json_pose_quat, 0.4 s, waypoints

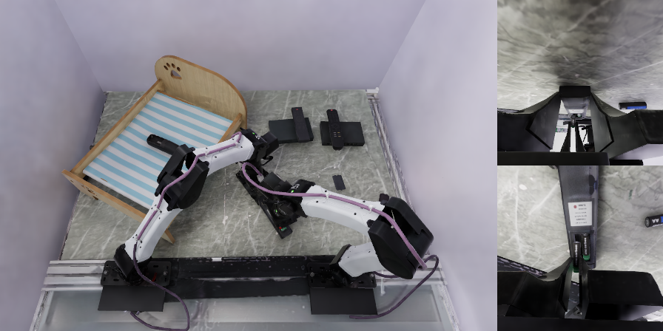R 150 -127 45, 21 13 -97, 46 -89 -1, 9. L 254 -73 17, -19 -13 -97, 52 -85 1, 41. Camera -168 -15 958, 50 -1 -86, 1 -100 2
{"right": {"position": [0.150, -0.127, 0.045], "rotation": [0.036, -0.964, -0.235, -0.120], "gripper": 0.009}, "left": {"position": [0.254, -0.073, 0.017], "rotation": [0.038, 0.956, 0.269, -0.112], "gripper": 0.041}}

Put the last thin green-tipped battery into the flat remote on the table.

{"right": {"position": [0.161, -0.121, 0.034], "rotation": [0.029, -0.964, -0.241, -0.111], "gripper": 0.000}, "left": {"rotation": [0.036, 0.955, 0.271, -0.113], "gripper": 0.000}}
